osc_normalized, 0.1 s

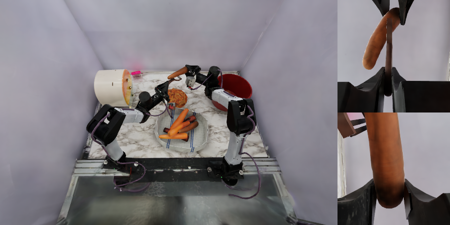R 551 -48 250, 43 90 2, 23 -13 97, 38. L 432 59 238, 69 -72 12, 6 -11 -99, 10. Camera -110 16 853, 49 3 -87, 7 -100 0

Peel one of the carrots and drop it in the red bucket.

[-0.001, -0.003, 0.002, 0.000, 0.000, 0.000, 1.00, -0.021, 0.025, 0.005, 0.002, 0.005, 0.002, 1.00]
